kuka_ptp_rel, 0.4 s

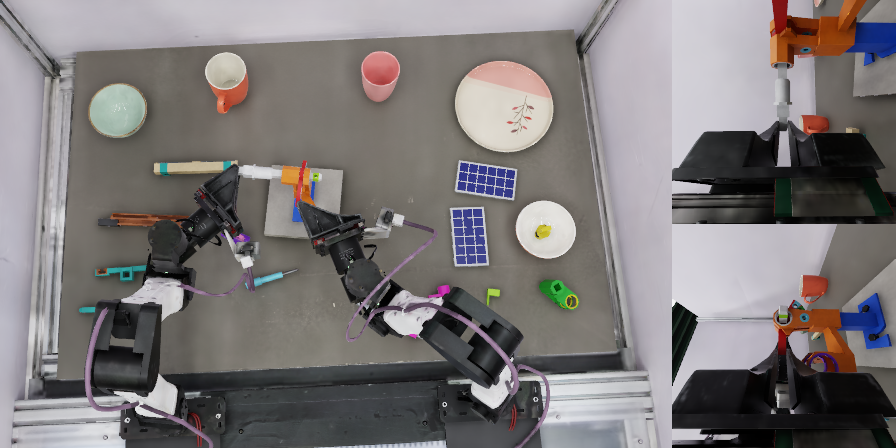R joints 50 106 40 68 30 89, 358 29 177, 94 33 1, 0 1 -100, 13. L joints -8 100 34 66 42 90, 429 157 176, 64 -77 -2, -2 1 -100, 13. Camera -14 -11 1441, 26 -1 -97, -5 -100 0

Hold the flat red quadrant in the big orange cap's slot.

R: PTP_REL {A1 -0.05, A2 -0.15, A3 0.03, A4 -0.18, A5 -0.05, A6 0.00}
R: GRIP(0.0)
L: PTP_REL {A1 0.03, A2 -0.25, A3 0.07, A4 -0.49, A5 0.21, A6 0.44}
L: GRIP(0.0)
